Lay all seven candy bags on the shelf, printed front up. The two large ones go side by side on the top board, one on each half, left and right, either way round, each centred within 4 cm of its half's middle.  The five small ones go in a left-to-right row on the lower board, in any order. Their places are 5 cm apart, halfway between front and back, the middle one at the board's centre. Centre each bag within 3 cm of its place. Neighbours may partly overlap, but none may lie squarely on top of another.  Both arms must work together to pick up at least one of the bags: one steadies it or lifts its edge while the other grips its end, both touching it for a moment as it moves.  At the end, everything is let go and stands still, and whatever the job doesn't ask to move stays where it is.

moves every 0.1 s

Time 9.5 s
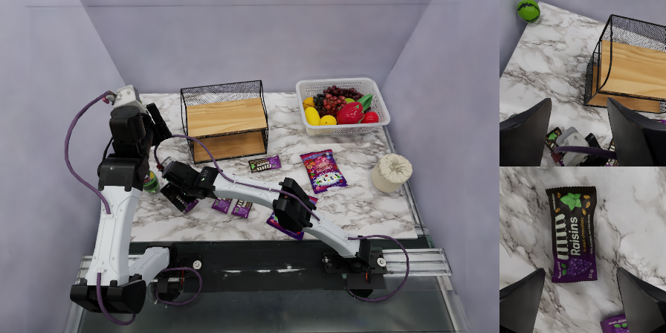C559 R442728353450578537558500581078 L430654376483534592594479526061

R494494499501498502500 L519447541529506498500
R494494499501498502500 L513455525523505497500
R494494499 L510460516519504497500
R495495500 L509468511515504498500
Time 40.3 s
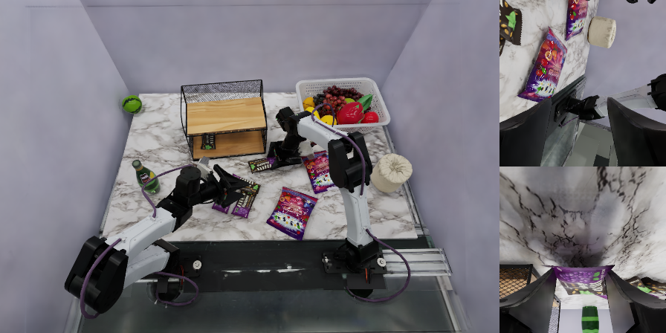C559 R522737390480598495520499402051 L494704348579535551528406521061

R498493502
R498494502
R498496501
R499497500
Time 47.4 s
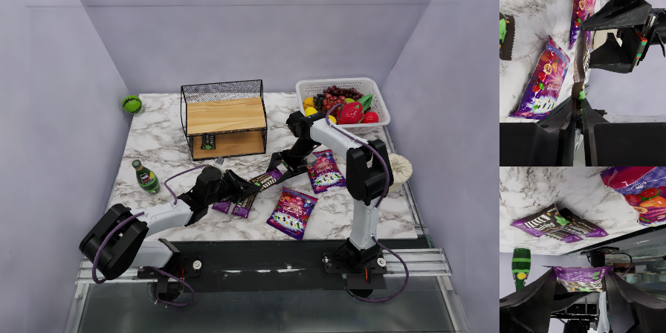C559 R521717364457586473555501416054 L506710352576538552530408524006

R498496498499500501528 L501494506
R507493504499500500522 L492491499
R518493513 L484486489
R530490523503500497500 L474483494504493496500
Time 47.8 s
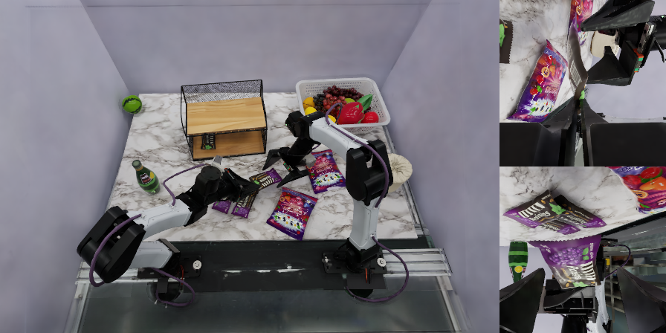C559 R520714363454584470555500417078 L504706352575536556528407522004

R539491529503500497500 L465486503505486495500
R538496525502499497500 L460501517504477494496
R534501517501498496500 L459509529503470493496
R524505507500497495500 L463505532505470492496
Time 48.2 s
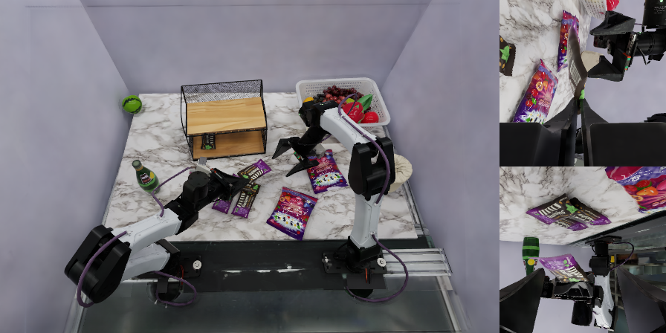C559 R528710370452583472553501415078 L495704356564529571520404521004

R516506504501497495500 L467497531507472491496
R513507504502497495500 L473492526507478492496
R511508505502498495500 L477493520507483493496
R511508506503498495500 L483496511504489495496
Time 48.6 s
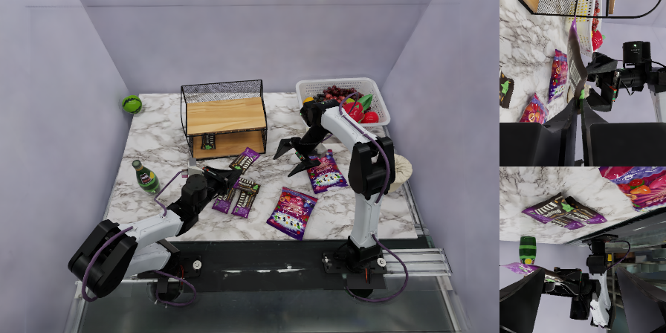C559 R529709369453583470554500416078 L489702364549521584510402518004

R511508506503498495500 L488500504503493496496
R510508506503498496500 L491502500501496497496
R509507505502499496500 L493504498
R507504504 L494506497
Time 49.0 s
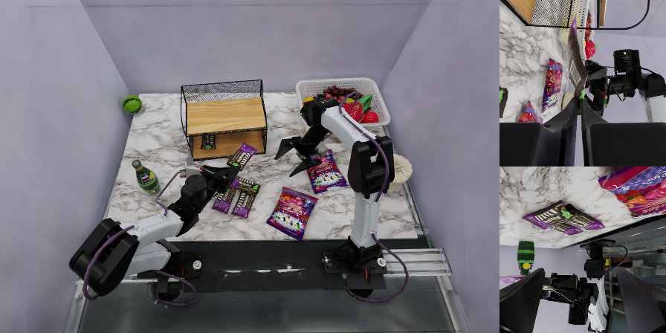C559 R531711371456585471556500417078 L488701366546518587507402516004

R504502502 L495507496
L496507496
L497503498
hold
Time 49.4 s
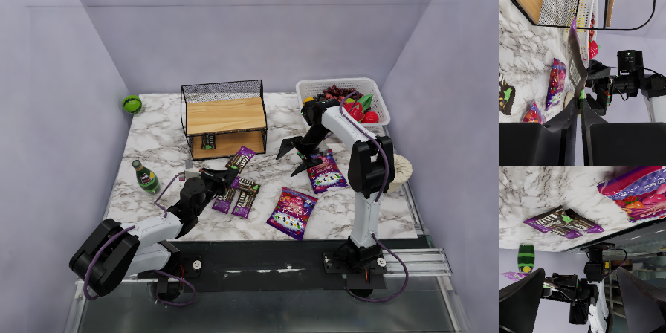C559 R532712371457586471556500417078 L486703365545519587507402518004

L499498500
hold
hold
hold
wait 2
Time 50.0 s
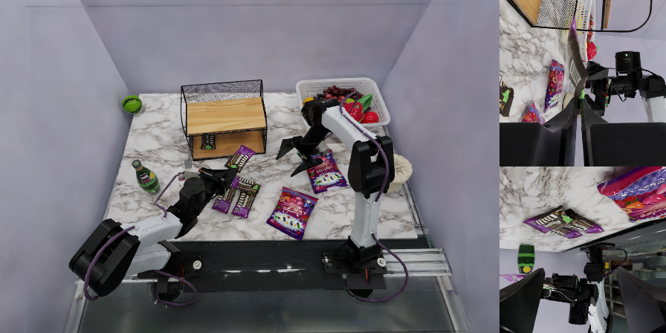C559 R532712371457586471556500417078 L486703365545518588506402517004

hold
hold
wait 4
R498499497502496501500 L496510499498497501496
R497499494505491502500 L492519498497493501496
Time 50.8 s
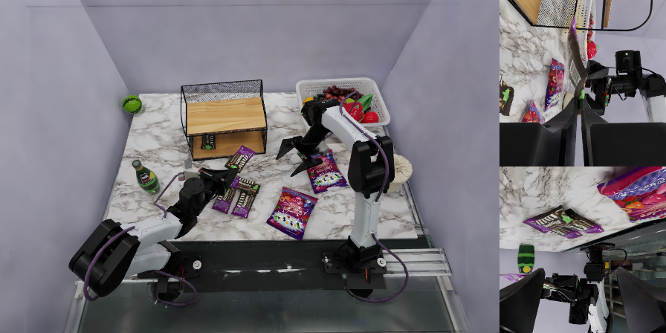C559 R532712371457586471556500417078 L486704364545519587507402518004

R495499489511482503500 L481533505494484502496
R494499484515474504500 L473541513493477502496
R491498480520466505500 L467529539495469501496
R492498478524462505500 L462513560499464500496
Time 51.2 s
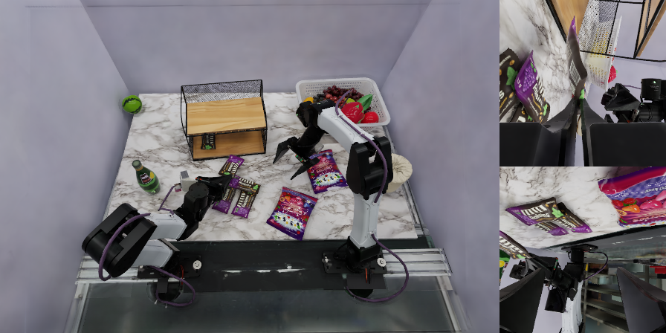C559 R529711367460587471572510431078 L478719367527532591509405530004

R494498479526460506500 L466495578505464498496
R495499481527460506500 L471479591511465496496
R495500483528459506500 L479482584512473496496
R495502485528459506500 L484490572511480497497
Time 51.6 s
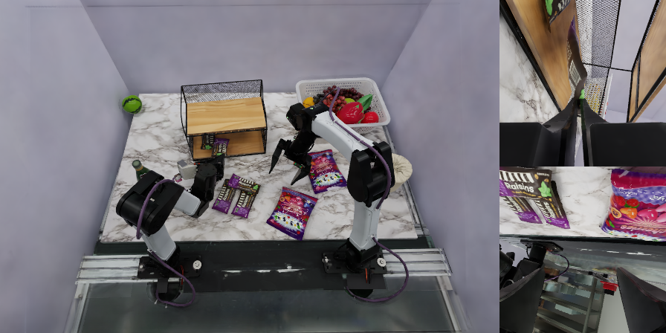C559 R527710360464590475590527465078 L471720391499528596500404528004

R494502487528459506500 L488500557507487498497
R494502490528459506500 L491506549504492498496
R492502495528459506500 L495512531499495498496
R491503498528458506500 L499518518495497498496
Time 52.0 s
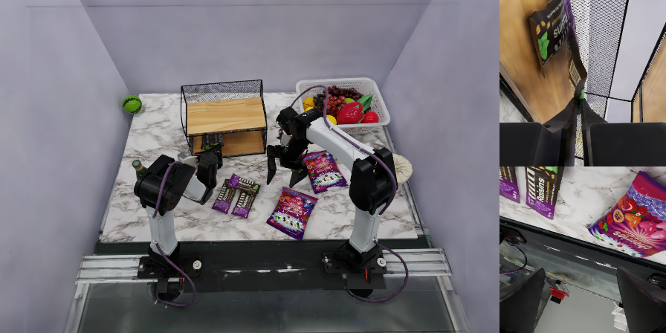C559 R524710354466592480593536507078 L467724404490526596496404526004

R489503506527458506500 L503520505491499498496
R488504511527458507500 L504526499487500498496
R486503520527458507500 L504529497485500499496
R482502528528458508500 L503531494484500501496
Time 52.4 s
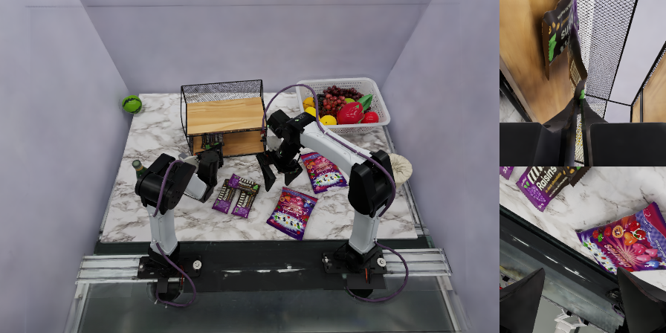C559 R521710354467593485580536547078 L468725405490530595491405529004

R479500535528459508500 L502530493485501502522
R477503538527460508500 L502528492486501503522
R480506535524464506500 L502526482486501504519
R482506532521468505500 L503514477489500502500
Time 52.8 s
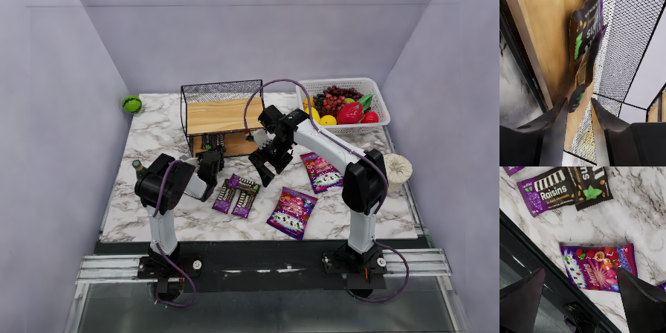C559 R517710361465593490556529578078 L468731403491539592492408539025

R484504527518475505500 L504507473491500501500
R485502524515480504500 L505503472492500501500
R488502519512486503500 L504504480494499502500
R489502516510491503500 L501508487494498503500
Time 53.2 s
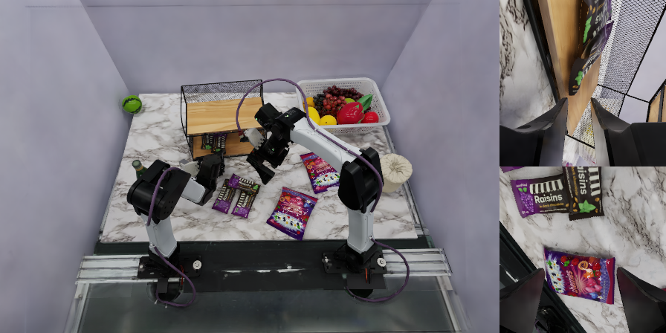C559 R515710365464593492541524588078 L469730397493543590491410543025

R491502513508494502500 L498510492495498503500
R492502512507496502500 L498509494496498503500
R492502511506497502500 L499506495497498503500
R492502511506497502500 L499506495497498503500
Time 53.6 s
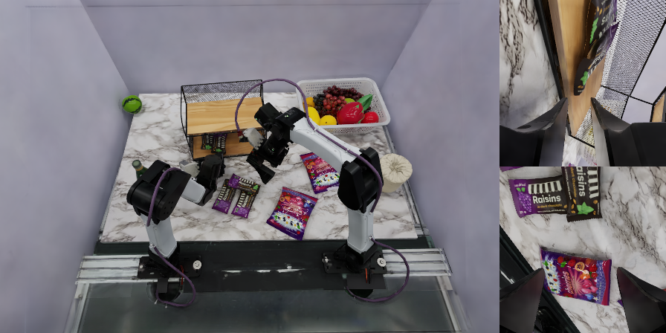C559 R514710366463593493538522590078 L469731396492545589492411545025

R492502510505498502500 L499505496498499503500
R494502507504499501500 L499502497
R496501505
R498499503
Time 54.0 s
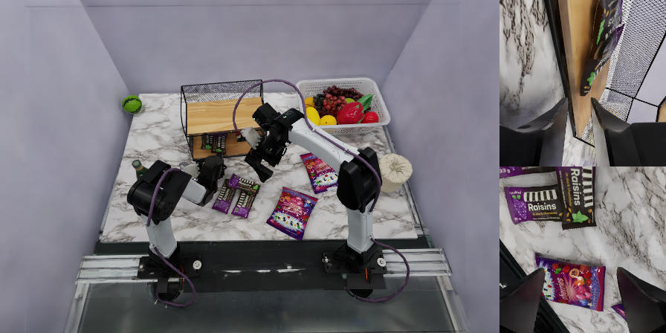C559 R512711368462592496537519591078 L469732395491546588493411546025

hold
hold
hold
hold
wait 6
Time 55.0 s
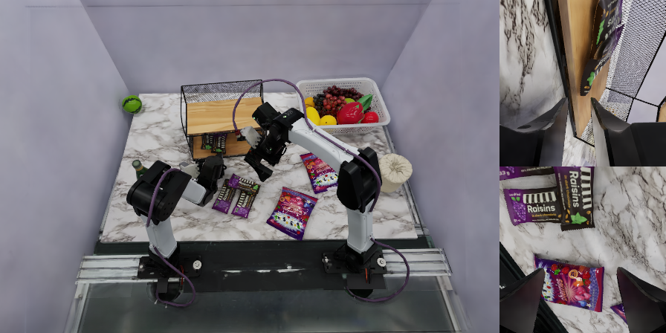C559 R512711368462592497537518591078 L469732395490546588493411546025

hold
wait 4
R491504500500500501500 L496497492500504499500
R480508500500499502500 L492494484500507498500
R459516502501499504500 L490490474500512497500
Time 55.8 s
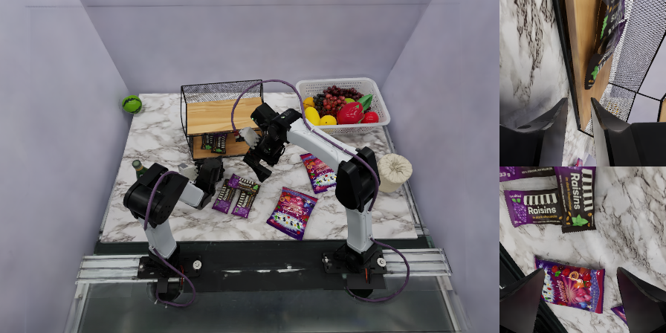C559 R510712368462593496536519591078 L468732391494547588495412547025

R442522504503499507500 L489486472501515496500
R441526505504500508500 L493480463502521496500
R448526505504501509500 L500477454502527495500
R466522507504502507500 L507475445503532495507
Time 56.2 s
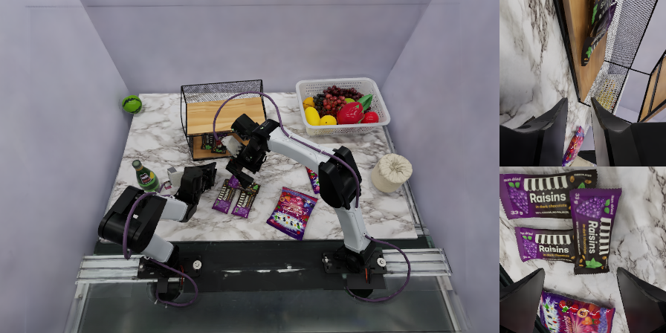C559 R495722367459591495532519593078 L464724379511543590498410543026

R480519510503503506500 L511477440503536495507
R489512508502502505500 L512486440502538496518
R495510504501502503500 L511494442500539497513
R498509501 L516496446500540497522
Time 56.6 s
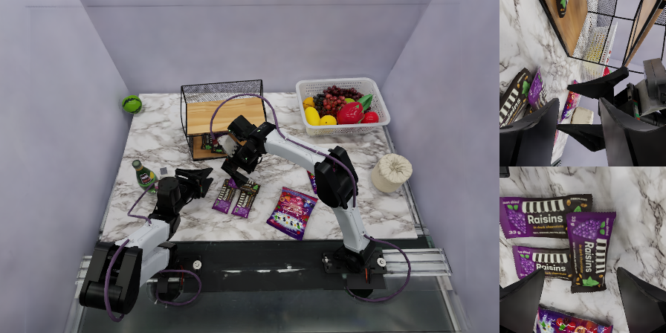C559 R491723369456590499533518593078 L463713365539531587505405532046

R500509499 L522495447501542496514
R501508499 L536493452503544494514
R501508499 L545490457505544493505
R501506498 L548490467505540493500
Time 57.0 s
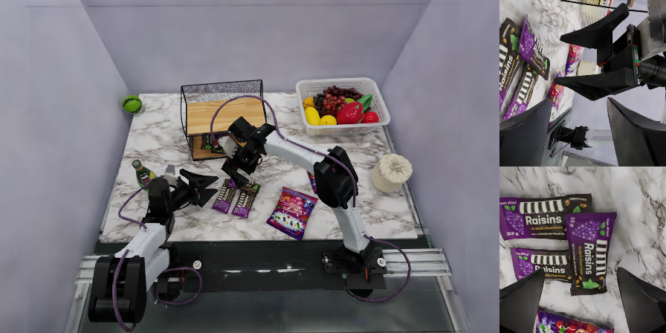C559 R491725369456590499533518592078 L471710354568526569511404525061

R500503500 L546485477507535494500
L537480487509527494500
L528475497511520495500
L516475503511512495500
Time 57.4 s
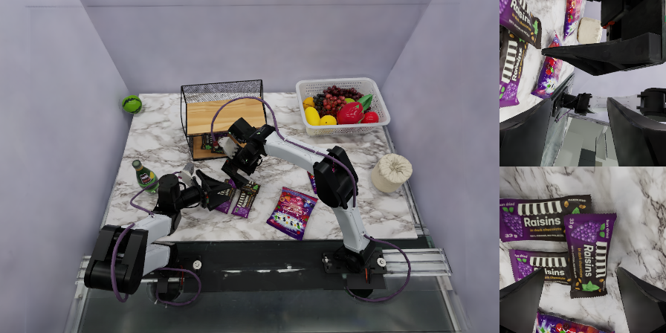C559 R491726369455589499534518592078 L482710349584522550513403521061

L509480504508508496500
L505486503505505497500
L504489503503504498500
L503491503502503498500
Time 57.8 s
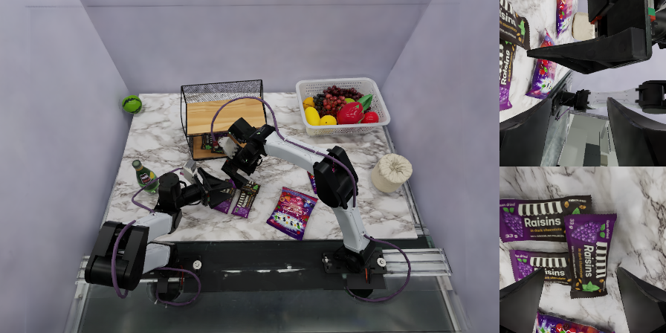C559 R491726369455589499534518592078 L483708349585518549512402515061

L503491503501503499500
L503492503501503499500
L502495502
hold
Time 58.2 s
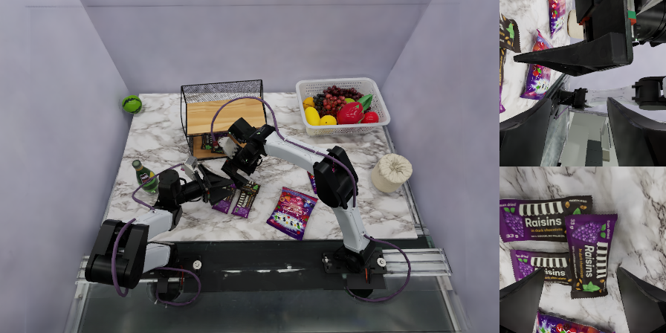C559 R491726369455589499534519592078 L483705350587516547511401512061

L500504499
L500502499
hold
hold
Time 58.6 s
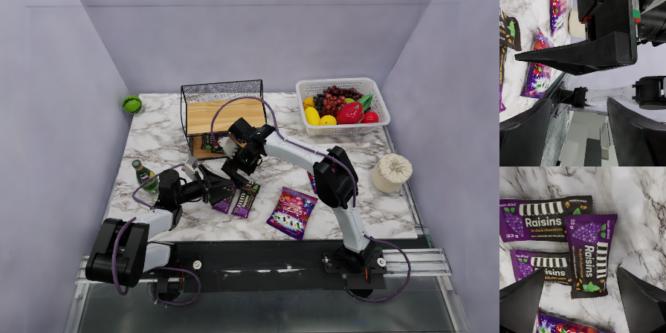C559 R491726369455589498534519592078 L483705350587516546511402513061

hold
hold
hold
hold
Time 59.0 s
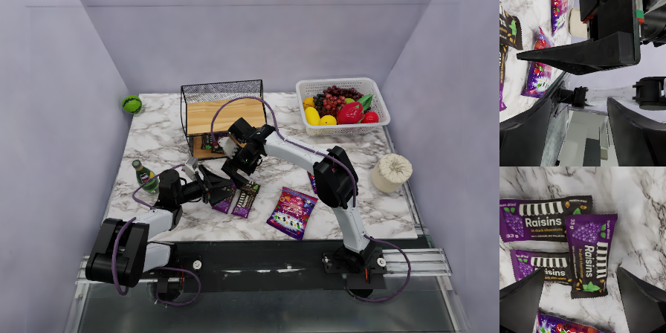C559 R491726369455589498534519592078 L483706350587517546511402514061

hold
hold
hold
hold
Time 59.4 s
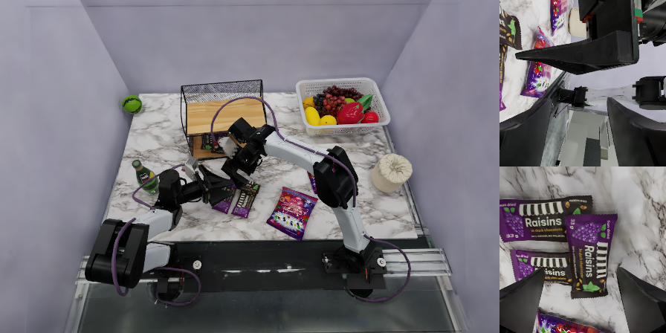C559 R491726369455589498534519592078 L483706350587516546511402514061

hold
R500510501500502500495
R501520503500505500495
R500526504500505500500
R497526507502504502500
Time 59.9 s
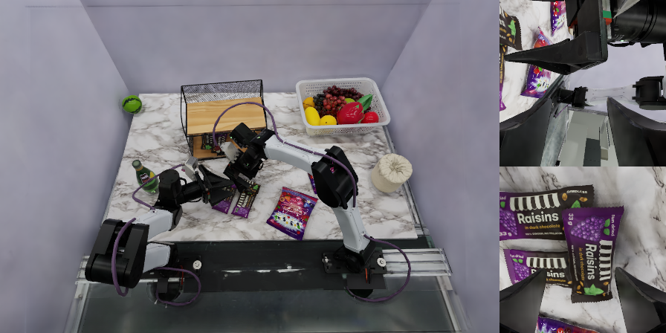C559 R493731367457590497536520591074 L483706350587517546511402514061

R493520510504503503500
R494519510504503502500
R495517510503502502500
R497517510503502501500
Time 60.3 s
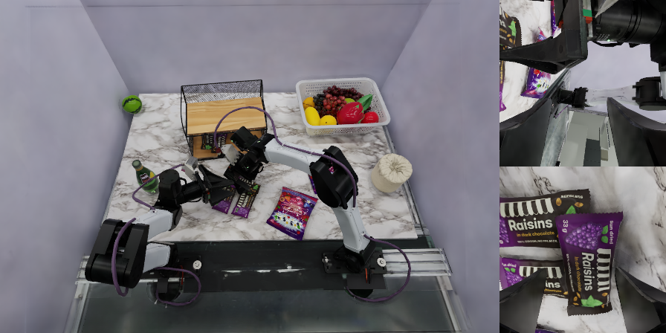C559 R492735367455589498536520591074 L483706350587517546511402514061

R499518508
R501519507
R501518508502502500495
R501518507501502500495
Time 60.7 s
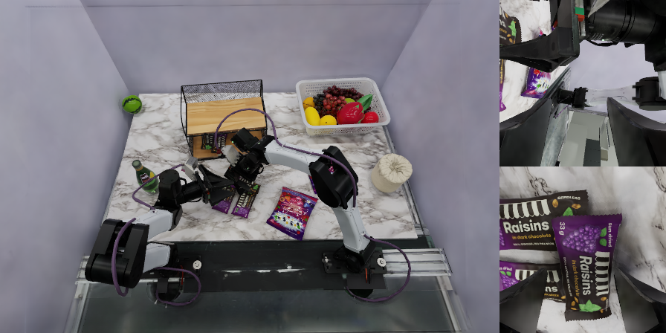C559 R492737367455589499536519591071 L483706350587517546511402514061

R501519507501502500491
R501519505501501499491
R501519505501501499491
R500519503500501499491
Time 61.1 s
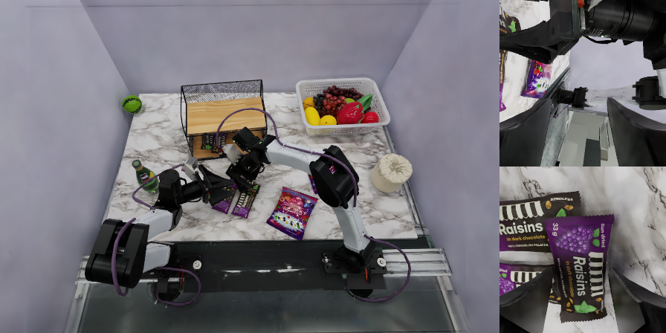C559 R493737369454589500537519591059 L483706350587517546511402514061

R500518502500501499491
R501518501500501498491
R501517501499500498491
R501516500499500498491
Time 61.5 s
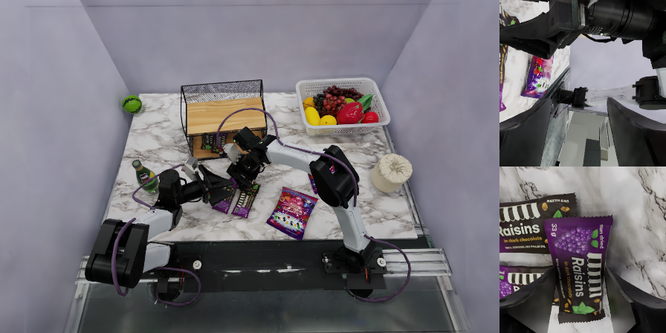C559 R493737370453588501537518591052 L483706350587517546511402514061

R499505500499500498491
R497494500499500498495
R496479500499500498495
R495465500499500498495
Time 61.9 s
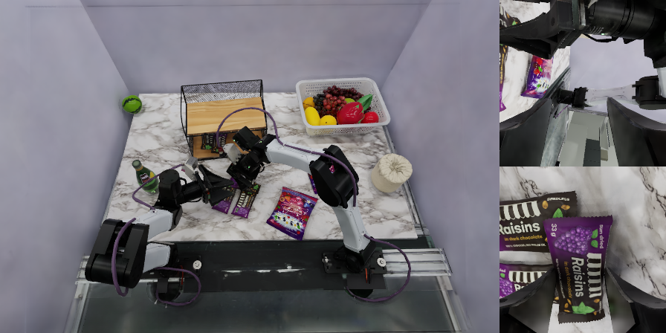C559 R493736369455589500538519591052 L483706350587517546511402514061

R504454507502494501506
R515449513505487503500
R528443516508477506500
R536431519510469510500
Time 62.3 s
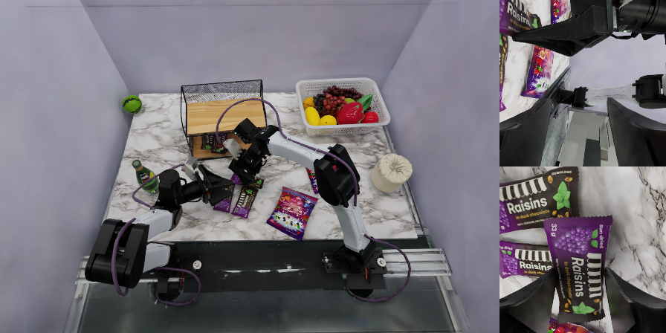C559 R497728371456589495528519594052 L483706350587517546511402514061

R532427510513463514500
R526430494514459516500
R517445473513457515500 L504497502500501501500
R511458461511457513500 L509494504501502502500
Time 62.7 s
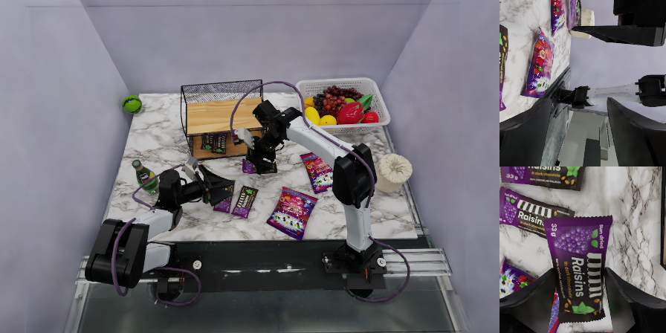C559 R506712373447584489495509599052 L484706349587517546512402515061

R509473460508462510500 L515489507501504504500
R507481463506467509500 L519482512503505505500
R503484470505475508500 L517480515505504505500
R501484475504480507500 L513484513505503505500
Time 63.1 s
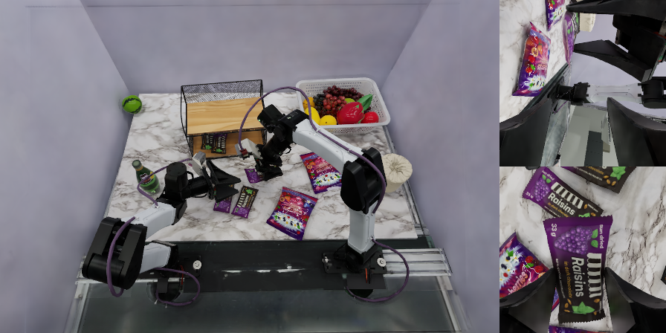C559 R509710365448582478467504594052 L489702351589519541515402513061

R499483483504487506500 L506493509502501505500
R498483488503491505500 L503497507502500504500
R498485491502494504500 L501496507502499502500
R498486492501495504500 L501495506503500501500
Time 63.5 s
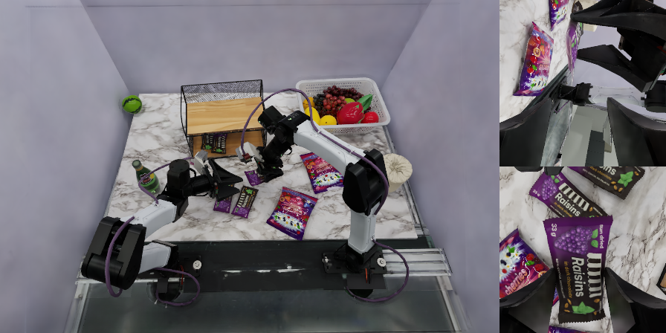C559 R509709363447582477461501592052 L490702351589522540518403515061

R498486492501496504500 L501493506504500501500
R498486492501497504500 L501493506504500501500
R499487493501497503500 L501493506504500501500
R499490495 L501494505503500500500
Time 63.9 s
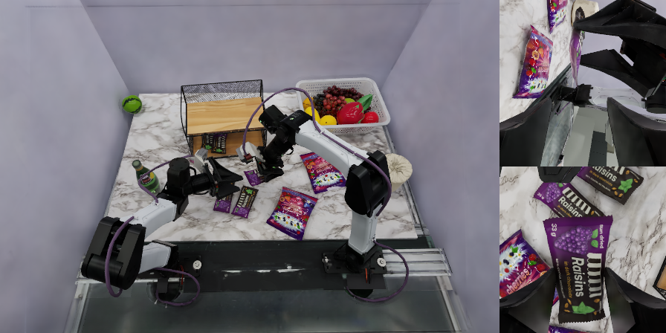C559 R508706362446581476458499591052 L490701352589522540518402512061

R500496497 L500498503
hold
R499501502
R499501503
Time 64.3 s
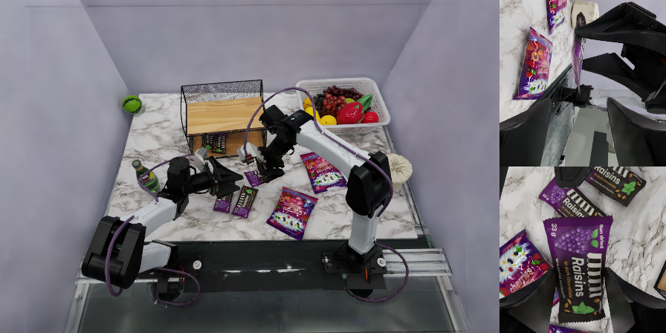C559 R509705361446580475457499590052 L490701353589522540519402512061

R499501503
R499501503
R499501503
R499501503
R499501503
R499501502
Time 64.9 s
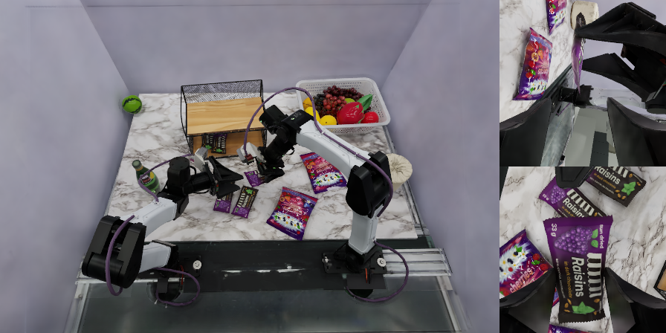C559 R508705361446580475457499590052 L491701353589521541518402511061

R499501502
R499501502
hold
hold
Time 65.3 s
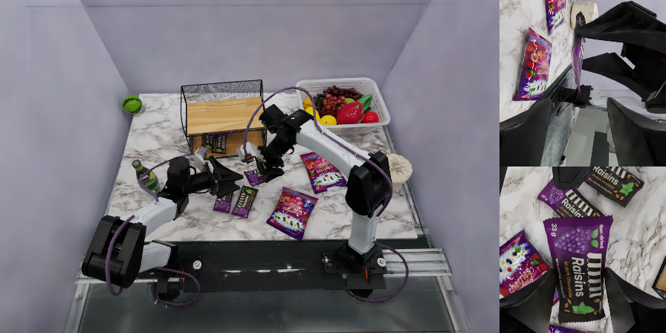C559 R508705361445580475457499590052 L491701353589521541518402511061

R501502500
hold
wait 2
L507502502500500499500
L514504506501500498500
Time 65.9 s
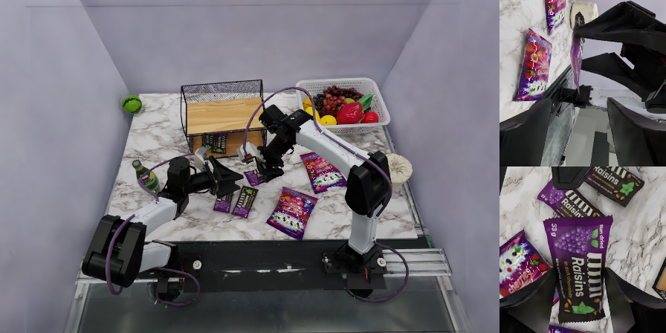C559 R508705361446580475457499590052 L491701353589521540518402511061

L522507510501500496500
L527506515503499495500
L524500517504497495500
L520493518506496495500
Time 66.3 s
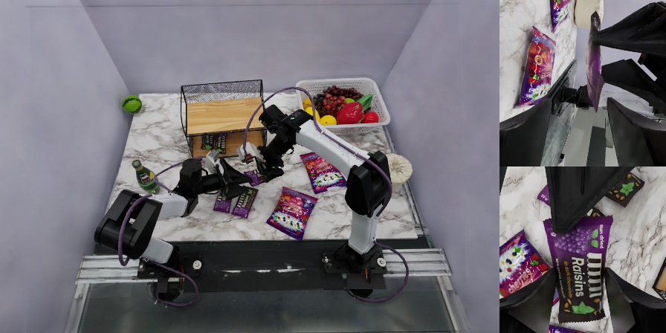C559 R508705361446580475457499590052 L499708354591521536517402513061

L512485516507495495486
L506485514506495496486
L503489510504496498460
L502492508502497499460
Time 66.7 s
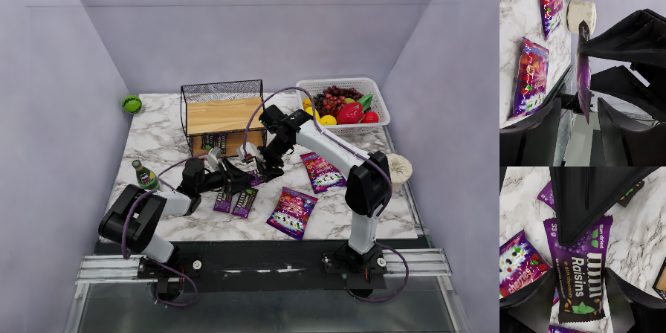C559 R508705361446580475457499590052 L501705357591517539514401509028

L502494507502497499460
L502495506501497499483
L500499504500497500495
L500499503500498500495
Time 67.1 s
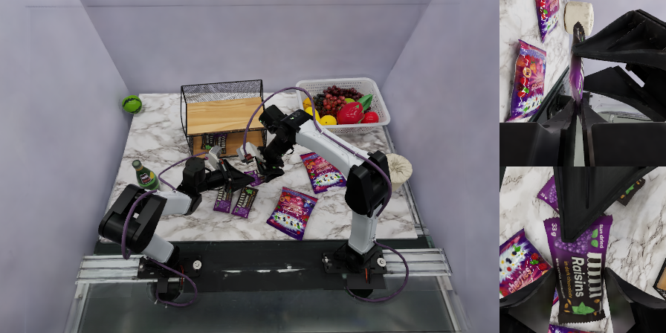C559 R508706361446581475458499591052 L501704357591516539514401508005

L500499504
L500499503
L500499503
L499499503
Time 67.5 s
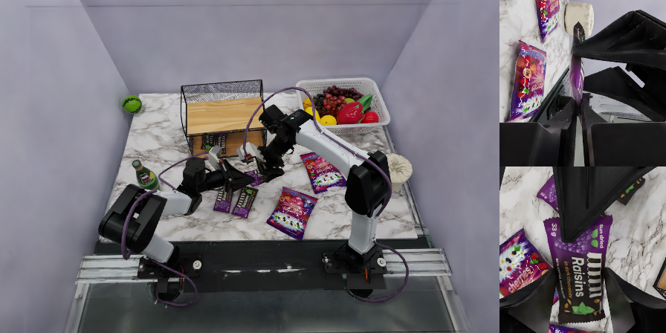C559 R509706361446581475458499591052 L501704357590516540514401508005

L499499503
L499499503
L499499502
L500499502
L500499502
L500499502
L500499502
hold
L500498501
L500499501
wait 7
R499499499499500501528
R500499499499500501528
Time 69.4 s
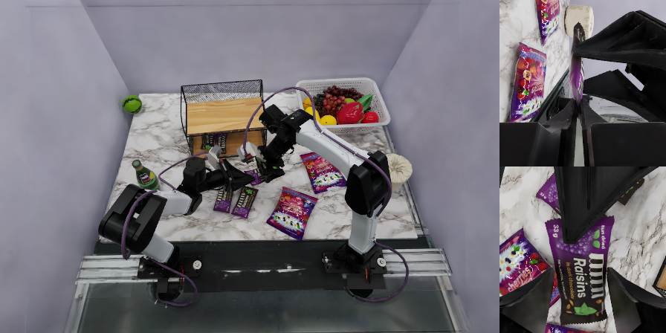C559 R508705361446580475458499591067 L501704359589516542514401508005

R510493504499500501522 L490498495
R522489511 L480499483499504500496
R541478519501502498500 L469501491497497500496
R558469526500505497500 L461507501496489502496
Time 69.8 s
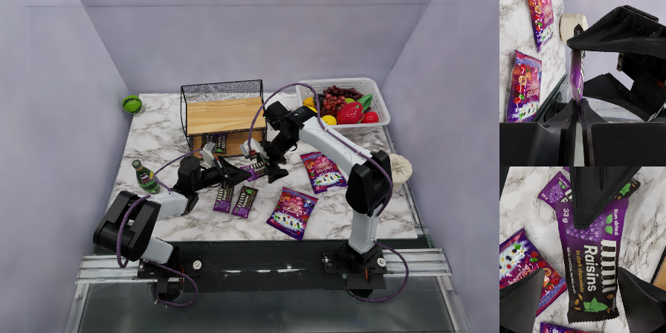C559 R511702364443578475457498590079 L497699360588512546512401505005

R557473522497516492500 L463525513491478504496
R547482511493526488500 L467542521487470505496
R529495498490533486500 L472551525485465505496
R515499496491538485500 L476552525486463505496
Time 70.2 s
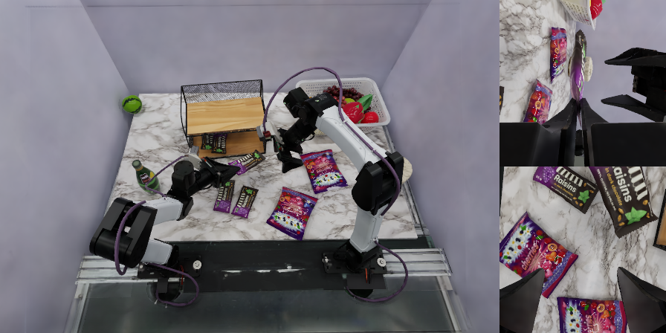C559 R523695368442579482478506597079 L488706368569520570513402515005

R509505497491543484500 L481541528490462503496
R504509502493546484500 L481530531493461502496
R502512506494548484500 L479519537496459501496
R501514508495549485500 L477511542499457500496
